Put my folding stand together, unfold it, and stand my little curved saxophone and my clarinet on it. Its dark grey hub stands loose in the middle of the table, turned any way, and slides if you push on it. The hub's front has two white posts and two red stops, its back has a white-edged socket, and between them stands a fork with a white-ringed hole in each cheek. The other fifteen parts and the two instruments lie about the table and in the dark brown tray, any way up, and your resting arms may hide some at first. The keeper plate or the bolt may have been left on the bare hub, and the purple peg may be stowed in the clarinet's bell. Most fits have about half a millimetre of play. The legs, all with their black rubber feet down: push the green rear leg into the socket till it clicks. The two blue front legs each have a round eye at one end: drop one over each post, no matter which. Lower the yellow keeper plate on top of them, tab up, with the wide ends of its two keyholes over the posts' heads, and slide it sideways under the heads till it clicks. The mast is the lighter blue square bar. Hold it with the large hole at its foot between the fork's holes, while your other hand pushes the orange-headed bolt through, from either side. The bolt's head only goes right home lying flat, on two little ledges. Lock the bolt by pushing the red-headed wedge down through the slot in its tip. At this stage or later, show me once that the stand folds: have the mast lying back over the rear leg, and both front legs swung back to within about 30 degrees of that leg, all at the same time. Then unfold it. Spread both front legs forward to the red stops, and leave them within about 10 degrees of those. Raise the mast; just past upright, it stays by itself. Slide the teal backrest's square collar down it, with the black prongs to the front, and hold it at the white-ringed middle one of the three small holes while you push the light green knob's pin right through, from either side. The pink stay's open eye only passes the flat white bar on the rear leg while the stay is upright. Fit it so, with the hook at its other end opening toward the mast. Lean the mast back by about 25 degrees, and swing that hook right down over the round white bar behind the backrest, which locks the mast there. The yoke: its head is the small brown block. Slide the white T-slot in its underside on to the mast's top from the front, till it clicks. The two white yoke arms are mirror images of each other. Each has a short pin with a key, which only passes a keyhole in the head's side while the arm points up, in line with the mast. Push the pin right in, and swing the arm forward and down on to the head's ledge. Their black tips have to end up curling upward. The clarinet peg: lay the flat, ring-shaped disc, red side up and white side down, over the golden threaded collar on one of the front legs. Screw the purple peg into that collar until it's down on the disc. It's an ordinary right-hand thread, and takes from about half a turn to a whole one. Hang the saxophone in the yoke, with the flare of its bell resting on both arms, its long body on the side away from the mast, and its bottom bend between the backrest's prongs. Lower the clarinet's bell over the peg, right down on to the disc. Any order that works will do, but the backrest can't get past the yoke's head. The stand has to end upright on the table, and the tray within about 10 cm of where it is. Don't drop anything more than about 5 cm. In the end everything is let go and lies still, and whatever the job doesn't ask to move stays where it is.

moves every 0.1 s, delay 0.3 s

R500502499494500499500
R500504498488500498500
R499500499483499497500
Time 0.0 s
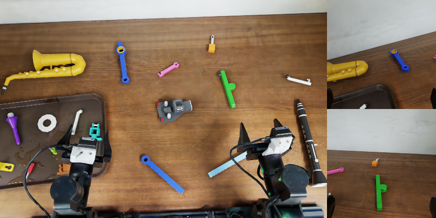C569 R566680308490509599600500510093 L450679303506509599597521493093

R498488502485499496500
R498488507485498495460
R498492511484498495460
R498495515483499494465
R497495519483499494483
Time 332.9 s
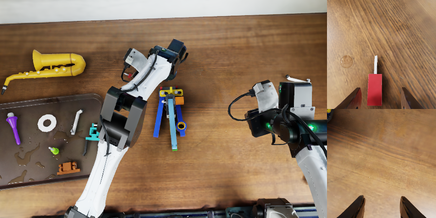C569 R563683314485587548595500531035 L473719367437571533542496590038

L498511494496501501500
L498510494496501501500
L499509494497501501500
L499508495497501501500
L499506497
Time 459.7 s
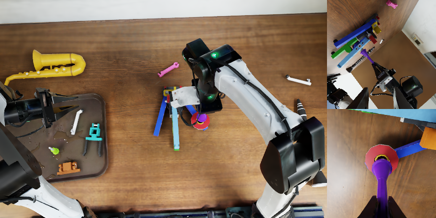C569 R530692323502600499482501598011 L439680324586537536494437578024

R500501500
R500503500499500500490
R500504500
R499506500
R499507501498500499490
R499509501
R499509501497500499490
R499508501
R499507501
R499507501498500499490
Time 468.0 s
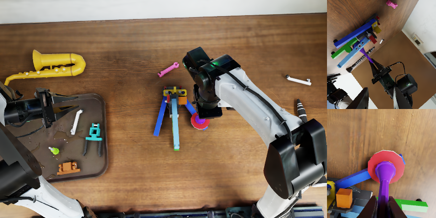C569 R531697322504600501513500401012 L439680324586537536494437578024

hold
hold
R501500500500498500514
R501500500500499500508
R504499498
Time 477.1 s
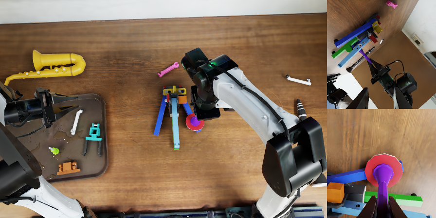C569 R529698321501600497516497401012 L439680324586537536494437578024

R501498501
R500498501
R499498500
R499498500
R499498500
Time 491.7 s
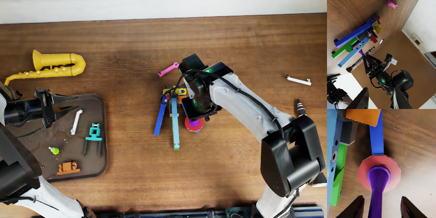C569 R527704321500600501594500534036 L439680324586537536494437578024

R503501500
R502501499
hold
hold
hold
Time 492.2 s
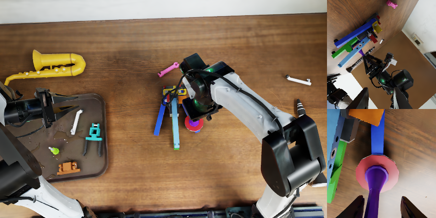C569 R528704321500600501592500540036 L439680324586537536494437578024

R501501498
R501501498
R501501498
hold
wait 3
R497498499
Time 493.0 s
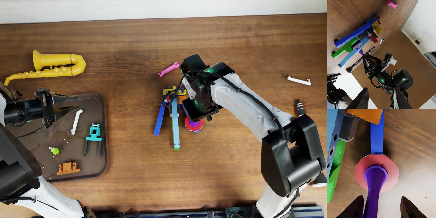C569 R528704321500600501592500540036 L439680324586537536494437578025

R494497497
R493496496500501500500
R492495496
R492495496
R492495498
R493495499
R494495499
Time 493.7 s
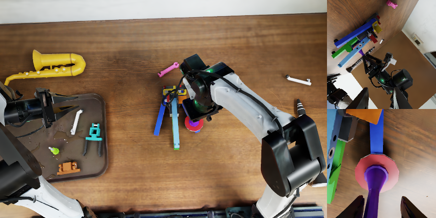C569 R528704321500600501592500538036 L439680324586537536494437578025

R499494502501498500500
R503494504501496500500
R506494506501495500500
R508494507501493500500
R510494508501492500500
R511494509501492500500
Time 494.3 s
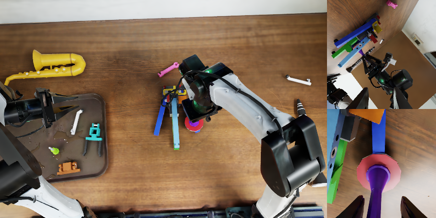C569 R527704320500600501592500539036 L439680324586537536494437578025

R512495510501488500500
R513495511501486500500
R515495514501481500500
R516495517501476500500
R517495521501473500500
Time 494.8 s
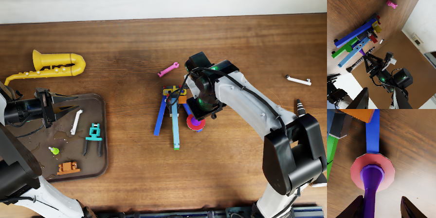C569 R531704322500600501589500546036 L439680324586537536494437578025

R517497523501471499500
R515500524500470499500
R514502524500469498500
R513501525500469499500
R513501525500469499500
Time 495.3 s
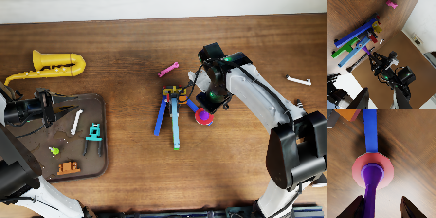C569 R538703329499600502574499567036 L439680324586537536494437578025

R511501526500470499500
R510502527500470498500
R507502527500469498500
R507502528500469498500
R506502528500470498500
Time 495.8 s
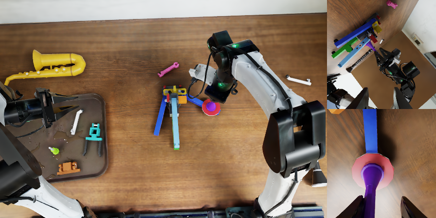C569 R543702338499600502547499588036 L439680324586537536494437578025

R505502528500470499500
R503503528500470499500
R501503528500470499500
R499503527500471498500
R498504527500471498500
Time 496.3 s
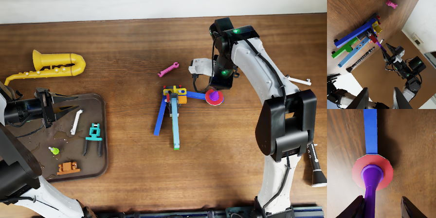C569 R544702348499600502514498599036 L439680324586537536494437578025

R495504526502471499500
R493505525504471499500
R492504522507472499500
R491503520510473499500
R488503520510474499500
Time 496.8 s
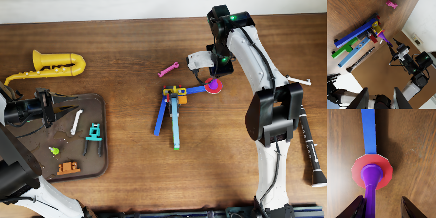C569 R542702359498600504481496598036 L439680324586537536494437578025

R488504515507476498500
R485502515507480498500
R483502518507485499500
R484503516506489499500
R485505514505493499500
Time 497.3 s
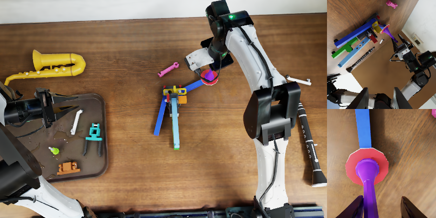C569 R540702367495599515455484588036 L439680324586537536494437578025

R486506511504494500500
R489506509502496499500
R489506508502496499500
R489506508502496500500
R489507507502496500500
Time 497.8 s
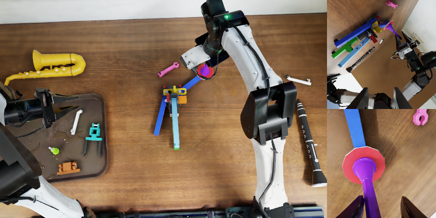C569 R536700372492597522447477582036 L439680324586537536494437578025

R488507508503496500500
R487507509503496500500
R488508507502496500500
R490508504501497499500
R492508503500497499500
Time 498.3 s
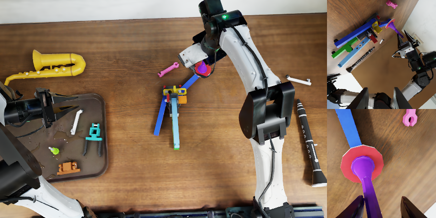C569 R533700374491596526446473580036 L439680324586537536494437578025

R493509502
R494508503
R494509503
R495507502
R497504501
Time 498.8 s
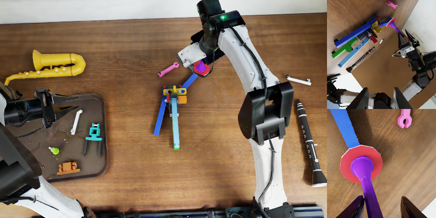C569 R532700375491596527446472579036 L439680324586537536494437578025

hold
hold
hold
hold
hold
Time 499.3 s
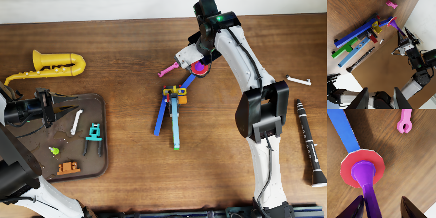C569 R530702375490596527444473578036 L439680324586537536494437578025

hold
R504492497 L498499498503503505500
R508484495 L496499496506507511500
R508471494 L496499494510510517500
R507460494 L495497494513513521500
R503455494503503502500 L496495494515514523500
R500458493504506504500 L496495494516515524500
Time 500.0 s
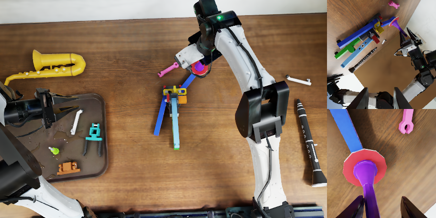C569 R531701374491596525443475578036 L439680323585539534498436577025

R499467490504513506500 L497496494516515524500
R499469486504520508500 L499497494515515525500
R498471479503524510500 L501497494515515525500
R495474476503526510500 L503498492513515524500
R494479471501527511500 L504502489512515523500
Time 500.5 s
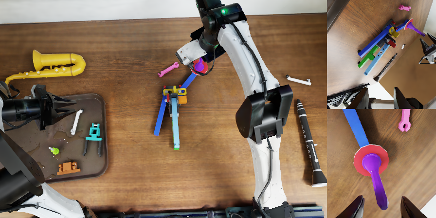C569 R532693371491597524447475581036 L437680320579554530525429566025

R494483469501528511500 L505506488510515522500
R494485467501528511500 L506506488510514522500
R494485466501528511500 L506506488510514522500
R494486464501528511500 L507505488510514522500
R494488463501529511500 L506505488510514522500
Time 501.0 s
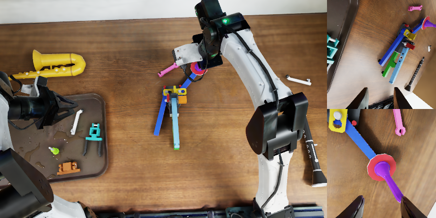C569 R529689362489595528475470592036 L439679318565570529554430547025

R494490462501529510500 L506506489510514522500
R494492461501529510500 L506506489510513523500
R494494461501529511500 L506506489510513523500
R494495460501530511500 L505506488509513523500
R495496460501530511500 L504507489509513522500
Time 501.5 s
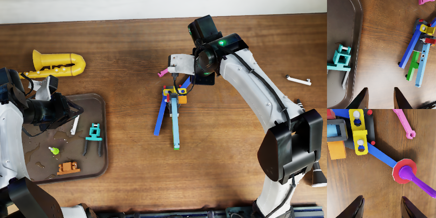C569 R525688349488594531506469595036 L442680315550581531577442526025

R495497461501530511500 L503507490509513523500
R495499462501530511500 L503507490510512523500
R495500462501530511500 L503506490510512523500
R496502462501530511500 L502505490509512523500
R497502464501531511500 L500505491509512523500
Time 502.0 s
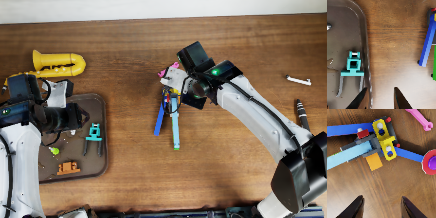C569 R520689333489593534537472588036 L445682311534587536592462505025

R497503466501531511500 L499505492509511523500
R497504467502531511500 L498505492509510522500
R498506469502531511500 L496504494506507517500
R499506470502532511500 L494504496503503511500
R500506474502532511500 L494503499501501507500
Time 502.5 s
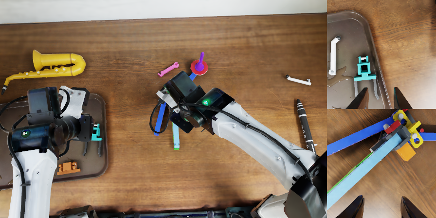C569 R515692318491593536564477573036 L449683308518587545598487486025

R500507475502532512500 L496503500500501505500
R501507479503531512500 L497502500501501504500
R502507482502529511500 L498502500501501504500
R504504488503524509500 L499502499500501503500
R505504491503522508500
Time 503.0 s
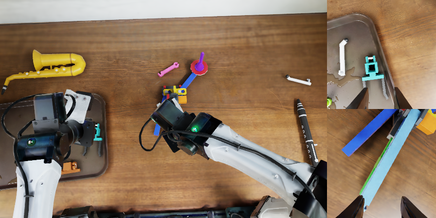C569 R511696305494592538585485550036 L448683307512587547598496482025

R505504493503520507500
R505505493502519507500
R506505494502517506500
R507507495502516505500
R506508495502516505500
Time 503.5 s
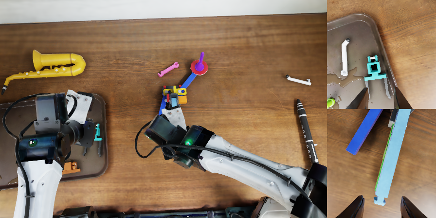C569 R510699300496592540596492527036 L447684307510587548598499481025

R506509495502517505500
R507509497501513503500
R508508498501510501500
R509507499501506500500
R508506499501505500500
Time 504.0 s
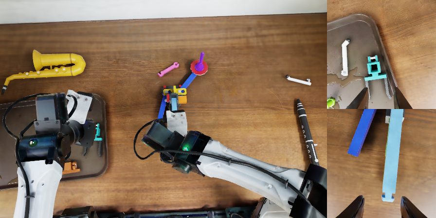C569 R509700299496591541599499512036 L447683307510587548598499481025

R509505499501504499500
R508505499501503499500
R507503499
R504501500
R502499501
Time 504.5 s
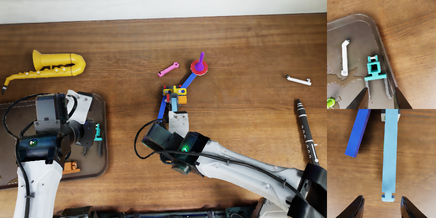C569 R509701298498591541600499506036 L447683307510587548598499481025

R501497501
R500497500
R500497500
R500497500
R500498500
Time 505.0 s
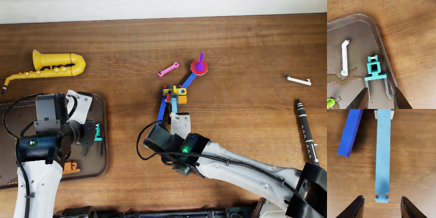C569 R511703298500591542600498505036 L447683307510587548598499481025

hold
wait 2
R500506504
R500512507
R501511505
R503515505498500497500
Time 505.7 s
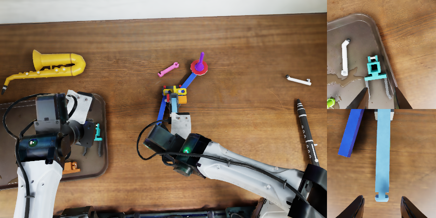C569 R511702298499591542600499505036 L447683307510587548598499481025

R503517506498500497500
R504520506498499496500
R505518503497499496500
R504517503497499496500
R503516503498499497500
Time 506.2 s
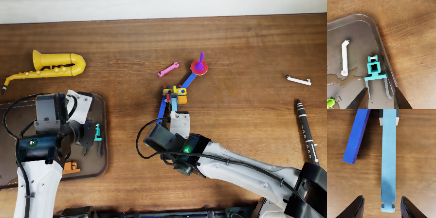C569 R509704300496589544600502504036 L447683307510587548598499481025

R503518503497499496500
R504519503497499496500
R504517504497499496500
R504514502497499496500
R504512501497499497500
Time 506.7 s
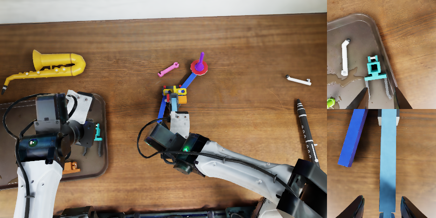C569 R509707302496589545600502504036 L447683307510587548598499481025

R503511500497499497500
R503511500497499497500
R503511500497499497500
R503511500497499497500
R502508499497499498500
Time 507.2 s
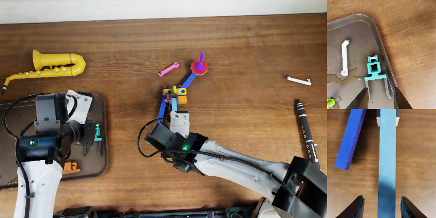C569 R509708302497589545600502504036 L447683307510587548598499481025

R501505499
R500502499
hold
hold
hold
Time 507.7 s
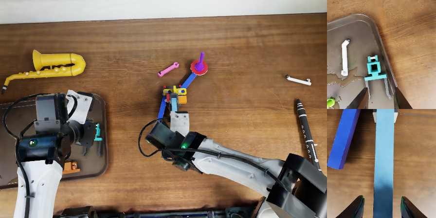C569 R510711302499590543600499505036 L447683307510587548598499481025

R500500500500501500472
R500500500500501500472
R500500500500501500488
R500500500501500500492
R500500500501500500492
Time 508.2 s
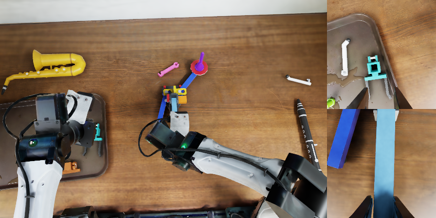C569 R510711302498591542600499505019 L447683307510587548598499481025

R500500500500501500492
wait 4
R500494500501500500508
R500488500502500499500
R499483502504500500500
R498477505505500501500
R498470509506500502500
R497463512507500502500
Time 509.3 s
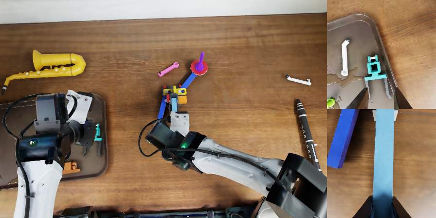C569 R511711302499591542600499505017 L447683307510587548598499481025

R495453517510500503500
R493445522512500504500
R493441529514500505500
R495440533515500505500
R496442538516500504500
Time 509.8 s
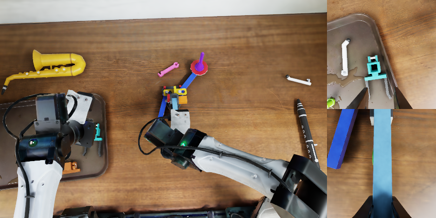C569 R511706303502591542600495505017 L447683307510587548598499481025

R496442542517500504500
R497444546517500503500
R498448548517500502500
R499453549516499502500
R498460549515499501500
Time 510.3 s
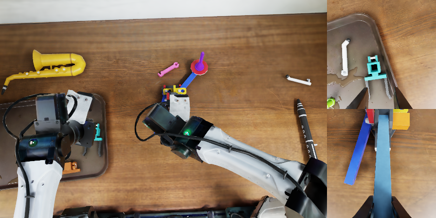C569 R510694311500587549600498504017 L447683307510587548598499481025

R498468548514499500500
R497474544512498499500
R498480533509498499500
R498484528507498499500
R498486526507498499500
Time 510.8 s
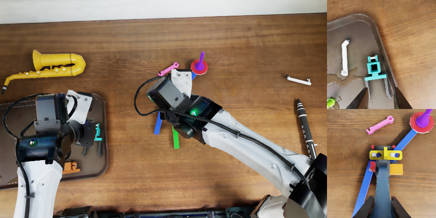C569 R509682328498579562600500503017 L447683307510587548598499481025

R498487522506499500500
R498489520505499499500
R498490518505499500500
R499490519505499500500
R499491514504499500500
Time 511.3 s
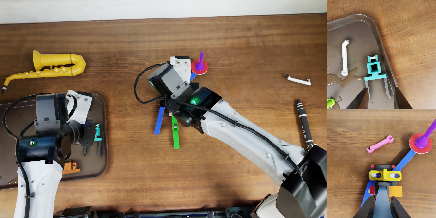C569 R509680336498575566600500504017 L447683307510587548598499481025

R499491513503499500500
R499491514503499500500
R499492516504499500500
R498492516504499500500
R499492512503499500500
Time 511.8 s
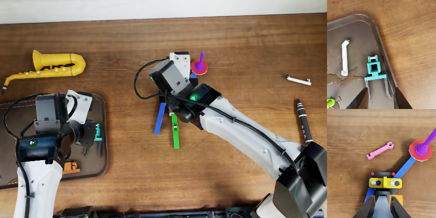C569 R509680340497573568600500504017 L447683307510587548598499481025

R499492509
R499492507
R499492507
R499492507
R499492506
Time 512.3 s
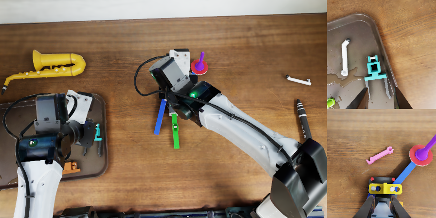C569 R508680342497572570600500504017 L447683307510587548598499481025

R499492504
R499492503
R500493503
R500493502
R500493502
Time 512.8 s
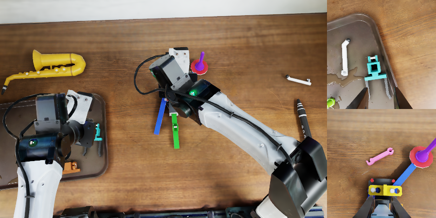C569 R508680344497572569600499505017 L447683307510587548598499481025

R499494502
R500494502
R500494501
R500494501
R500494501
R500494501
R500494501
R500495501
R500495501
R500495501
R500495501
R500496501
R500496501
R500496501
R500497501
R500497500
R500498500
R500498500
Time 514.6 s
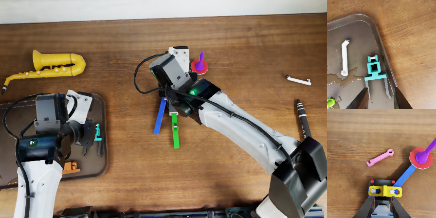C569 R508679344497572570600499505017 L447684307510587548598499481025

R500498500
R500498500
R500498500
R500498500
R500498500
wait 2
R500498500500500500516
R500498500500500500516
R501507496498499499509
R501524492493498497500
R501529492492498496500
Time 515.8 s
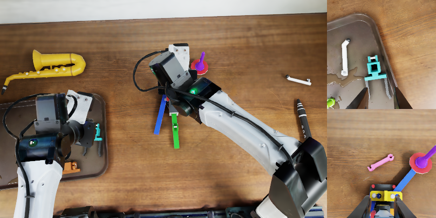C569 R508675346497568573600501504028 L447684307510587548598499481025

R501529492492498496500
R500527493493498497500
R499522495494498498500
R498515497496499498500
R499508498
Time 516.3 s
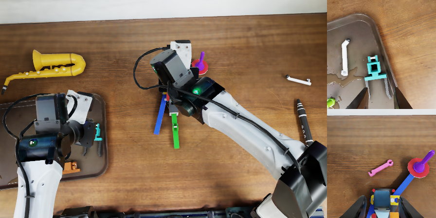C569 R508673346497567574600501504032 L447684307510587548598499481025

R500502499
hold
hold
R499492491 L513498500498498497500
R498484482 L527497500497495494500
